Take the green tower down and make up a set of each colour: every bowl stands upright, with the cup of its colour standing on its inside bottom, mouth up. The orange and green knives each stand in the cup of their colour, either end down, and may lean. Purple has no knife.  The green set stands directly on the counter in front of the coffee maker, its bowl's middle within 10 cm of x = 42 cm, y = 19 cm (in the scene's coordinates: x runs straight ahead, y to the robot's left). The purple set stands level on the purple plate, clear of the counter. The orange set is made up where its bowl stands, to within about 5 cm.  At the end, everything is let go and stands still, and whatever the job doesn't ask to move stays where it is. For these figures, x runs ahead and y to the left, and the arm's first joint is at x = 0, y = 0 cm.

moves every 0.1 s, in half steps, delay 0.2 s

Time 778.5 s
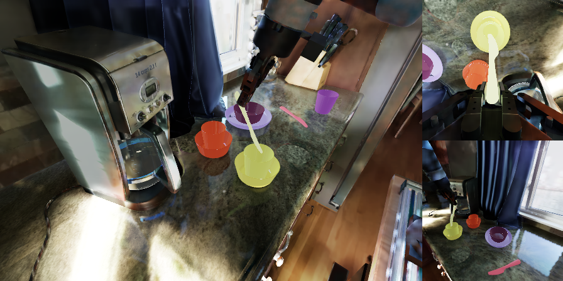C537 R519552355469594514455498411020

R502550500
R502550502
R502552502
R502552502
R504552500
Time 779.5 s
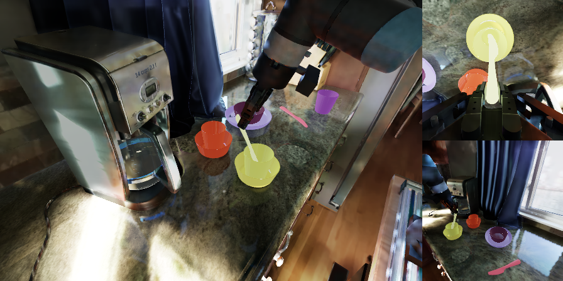C537 R520566354469594514455498411020

R500522502
R500516502500500498516
R500512502500500498516
R500508502500500500516
R498506502500500500516
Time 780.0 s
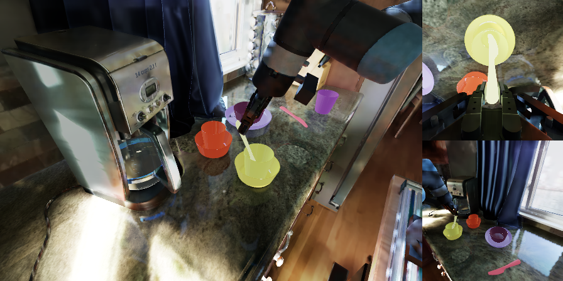C537 R521570354469594514455498411020

R498500500500500500515
R498492502
R498482500
R498472500
R498462502
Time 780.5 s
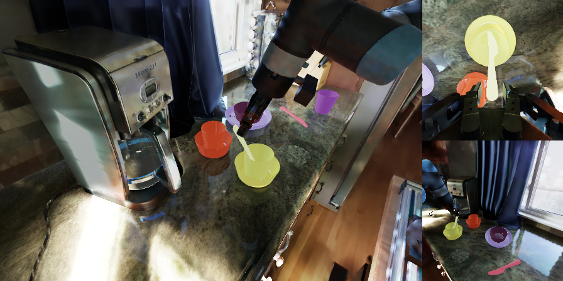C537 R521570354469594514455499411036

R498456502
R498454500500500500491
R498452500500500502491
R498462500500500502491
R498472500
